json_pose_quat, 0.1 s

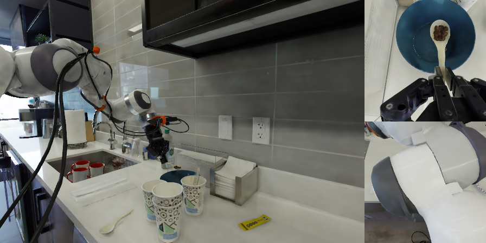R 675 172 125, 4 -46 -89, -100 -10 1, 8. Camera 127 -442 390, 73 67 -11, 67 -74 -2
{"arm": {"position": [0.675, 0.172, 0.125], "rotation": [0.162, 0.720, -0.652, 0.172], "gripper": 0.008}}

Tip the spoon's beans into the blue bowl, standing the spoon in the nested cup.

{"arm": {"position": [0.676, 0.172, 0.125], "rotation": [0.140, 0.723, -0.660, 0.151], "gripper": 0.000}}
